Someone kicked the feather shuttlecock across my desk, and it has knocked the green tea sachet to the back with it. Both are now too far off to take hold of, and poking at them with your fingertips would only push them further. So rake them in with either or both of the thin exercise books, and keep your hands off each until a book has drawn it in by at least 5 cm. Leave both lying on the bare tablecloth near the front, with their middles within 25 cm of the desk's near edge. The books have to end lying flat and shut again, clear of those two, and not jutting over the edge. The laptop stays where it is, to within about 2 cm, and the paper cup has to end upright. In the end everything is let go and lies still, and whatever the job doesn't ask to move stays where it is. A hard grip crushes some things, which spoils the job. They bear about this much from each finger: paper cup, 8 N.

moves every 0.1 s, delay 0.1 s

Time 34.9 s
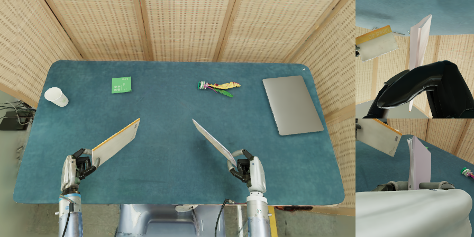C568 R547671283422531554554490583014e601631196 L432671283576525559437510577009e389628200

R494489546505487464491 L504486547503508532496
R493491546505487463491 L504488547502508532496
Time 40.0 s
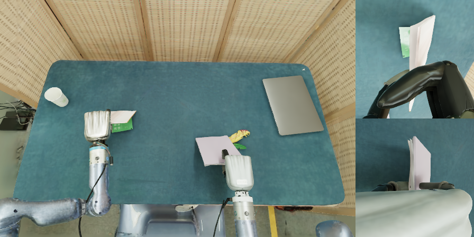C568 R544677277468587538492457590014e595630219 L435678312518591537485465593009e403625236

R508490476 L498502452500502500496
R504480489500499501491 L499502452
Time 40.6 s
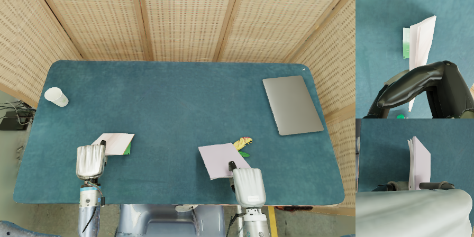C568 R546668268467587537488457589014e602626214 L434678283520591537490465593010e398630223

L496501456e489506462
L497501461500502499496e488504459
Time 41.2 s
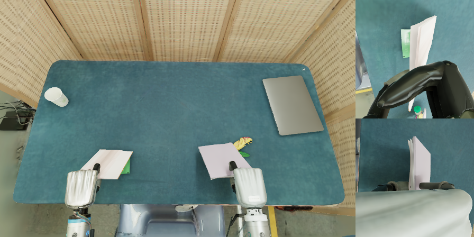C568 R546667268467587537489457590014e602626213 L433674265522591536493465593010e392630209

L499485500e491492485
L499495500
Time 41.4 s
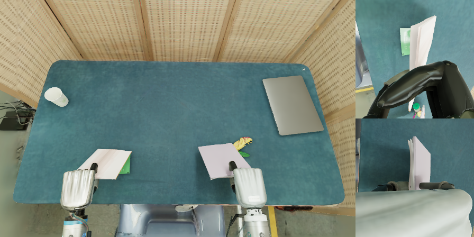C568 R546667268466586537489457590014e602626212 L433669265522591536493465593010e390628207

hold
hold
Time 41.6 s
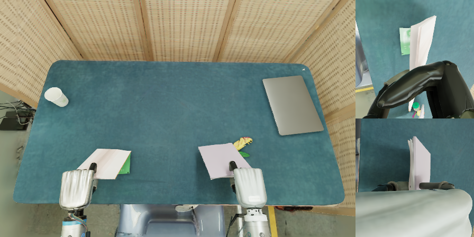C568 R546667268466586537489457590014e602626212 L433669265522591536493465593010e389627206

hold
hold
hold
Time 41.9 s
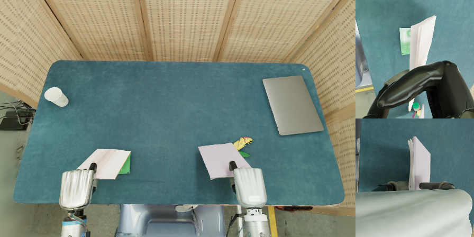C568 R546667268466586537489457590014e602626212 L433669265522591536493465593010e389627206

R506496496501503504491 L496496497501498494496
R512491491502507508491 L491493494501496489496
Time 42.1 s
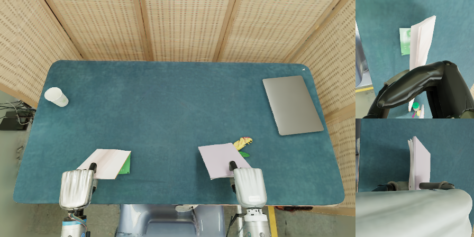C568 R546667268465586538490456589014e603626211 L433668264524590536492465593010e389627205

R524487481504513515491 L480489487501492478496
R532484474505516522491 L474487483502489468496e484474466
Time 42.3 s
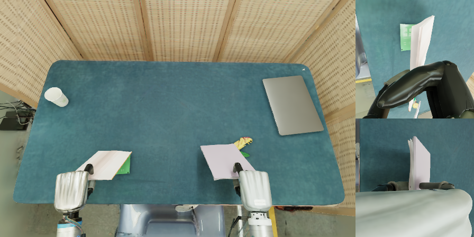C568 R550664265461582542499454589014e603626207 L431666263534586538484465592010e387625203

R539488470504518527491e512487446 L468492480501486464496e485470462
R541491469504518529491e512480444 L470498480500486461496
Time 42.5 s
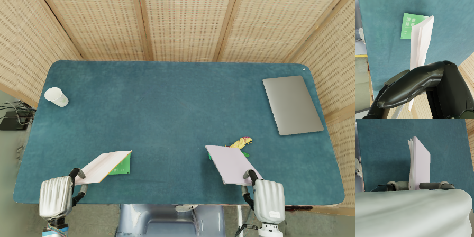C568 R556661260451571550520453586014e605625198 L426664259552573543467470590010e384619197

R542499470502517530491 L471506481497486461496
R541504472502515532491 L472512481496486462496
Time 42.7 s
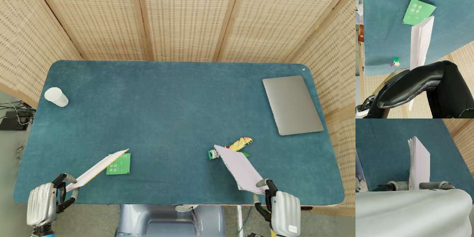C568 R564659254443556559541458581014e607621188 L421663256568554550451484586010e382614192

R541512475500514533491e508473476 L475519482495486462496e496480487
R540517478499513534491e507472478 L476524483494485461496e497483489
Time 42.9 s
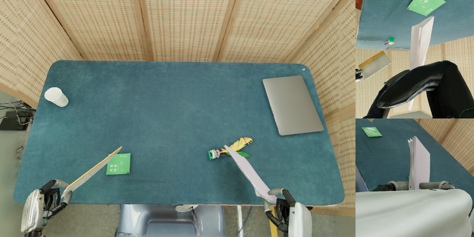C568 R572659249436538567560470574014e609617183 L416665252576532556440502580010e381609190

R537523481497512535491 L478527484493485462496
R534527483497512536491 L480530485493485462496
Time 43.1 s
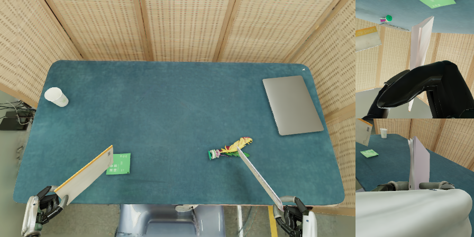C568 R580663245435520573573489568014e610611180 L411670249576510564436524572010e380606188

R532530486496512536491 L483532485493484463496
R529532488496511536491 L485534485492484464496
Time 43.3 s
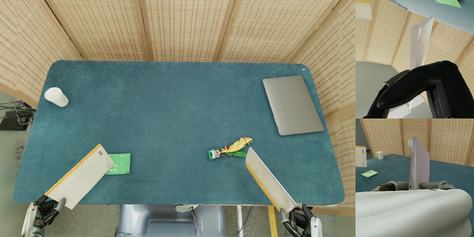C568 R587668242439502579579512560014e612608180 L407676246568491573438546563010e380604188

R527534490496512536491 L486535486491483463496
R526536491495512535491 L486535486491482464496
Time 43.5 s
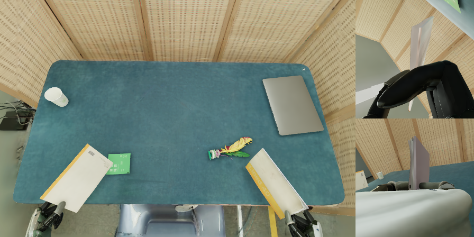C568 R593674239449487585577535553014e613606182 L404682244553477582446565553010e380604189

R525536492495513536491 L488535486491481465496
R525536493495513536491 L489535486491481465496
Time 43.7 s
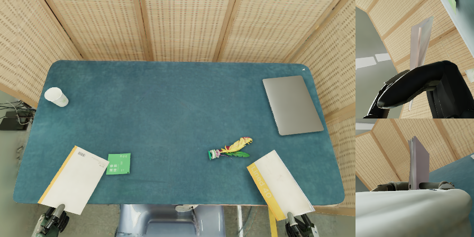C568 R598681238463476590569557544014e613605184 L401689241533470590459581542010e380604190

R523537494495514535491 L490534487491480466496
R522536495495514534491 L490533487491480467496
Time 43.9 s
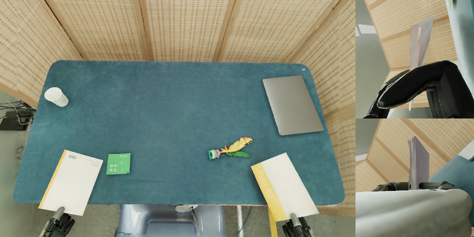C568 R604688236482471594555576534014e613606186 L398696238509470595477592531010e380605191

R520535496496515535491 L493527490493483473496
R521535497497516535491 L496522492495488480496
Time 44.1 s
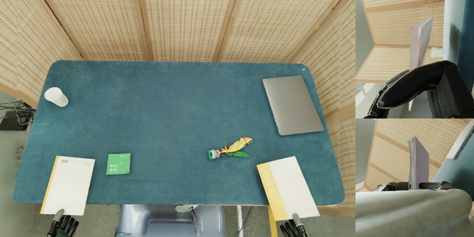C568 R609695235503471596536590526014e613608188 L395702236487476596495597524010e380606191

R515529498498513528491 L499523496497494489496
R511524500499510521491 L502528498499499497496
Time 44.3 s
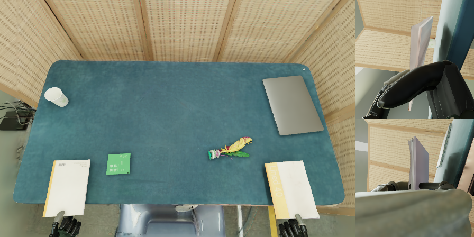C568 R614702234522476594515597521014e612611189 L394706234476481595505598521010e380608192

R505525501500506511491 L502524500
R500528502500501503491 L502518500
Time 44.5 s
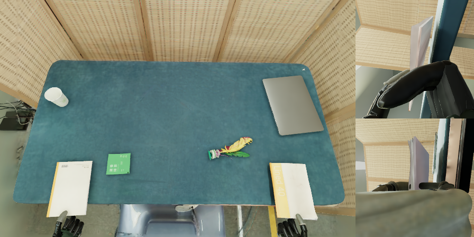C568 R616706234532480593504598520014e611615190 L395712234475482595507598520010e382612192

R498525500 L500509500
R499519499 L500503500
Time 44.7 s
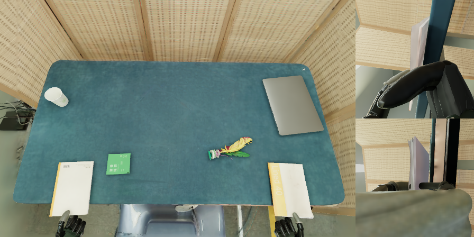C568 R616712235533480592502598520014e609620189 L395715234475482595507598521010e383615192

R499510499500499500525 L500501500500500500530
R499504499500499500525 L500501500500500500530
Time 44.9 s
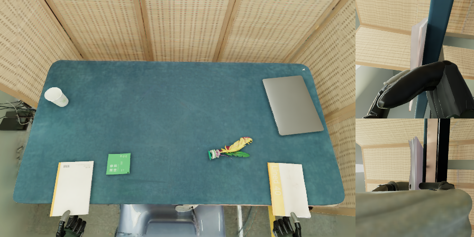C568 R616715235533480592502598521014e607623189 L395715234475481595507598521011e383616192

R499502499499500500514 L500501500499500500518
R500501499499500500505 L499501500499500500505
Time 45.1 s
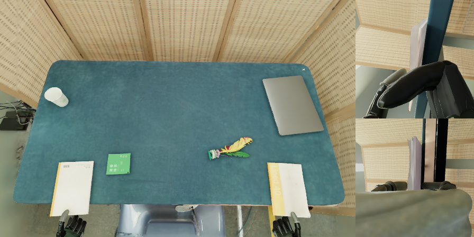C568 R616715235532480593502598520024e606623189 L395715234475482595507598521026e383616192

hold
hold
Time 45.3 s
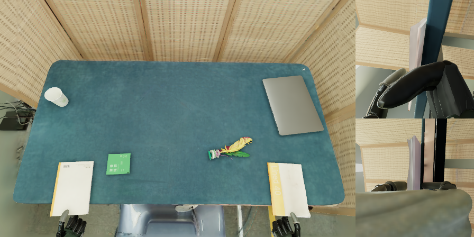C568 R616715234532481593502598520025e607623189 L395715234475482595507598520027e383616192

hold
hold
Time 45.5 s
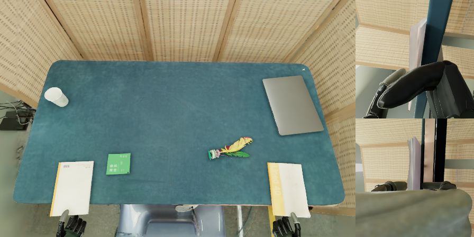C568 R616715234532481593502598520025e607623189 L395715234475482595507598520027e383616192

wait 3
R500500492500500500510 L500500491500500500508
R499500485500500500510 L501500483500500500508
R498500477499500500516 L502500474499500500515
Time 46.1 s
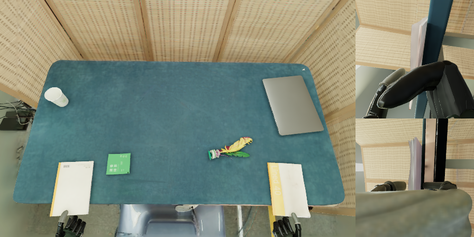C568 R616715233532480593502598520029e606623188 L394715232476482595507598520031e383616191

R498498474498500500514 L504498472499500500513
R499492484490500501521 L504492483491500500519
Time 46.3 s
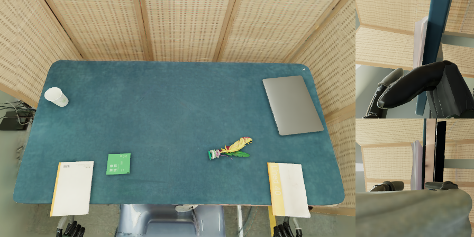C568 R616715228532481593502598519038e606623186 L395715227476483595507598519039e383615189

R499486496482501501516 L504487496484500501515
R502478506475501501526 L501480507477500502525
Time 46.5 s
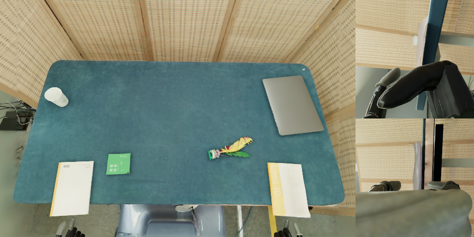C568 R615714225532490594501600510049e610616189 L397713224477491597507599511049e381610190

R502475507470501502522 L501477509471499502521
R502476507471500502527 L501477510470499502527
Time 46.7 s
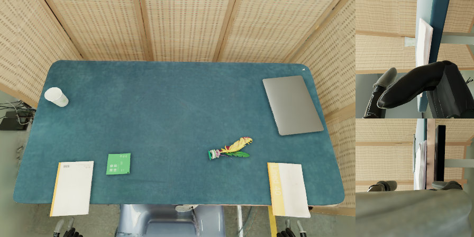C568 R615710226533509594500600490064e614602199 L397709225478508597505600493064e379599200

R501479507474499501519 L500479508472499502519
R500486509482498500514 L501485511481500502515
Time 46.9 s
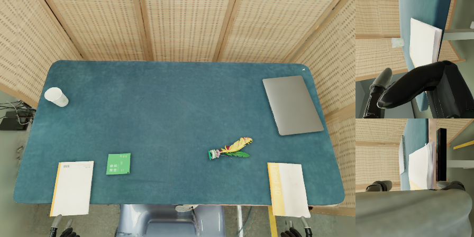C568 R615705228534529590497596471080e613588211 L398704227477528593504596472081e382587217

R500491513490497499508 L502491513488500501509
R500497518495498500505 L501496517494500500505
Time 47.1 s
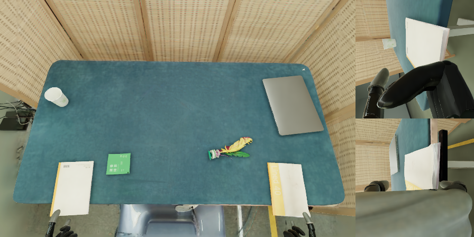C568 R615702230534538586497592460087e610581219 L398702230476538589503592461089e388580228

R500499524 L500499524
R500500528 L498500528
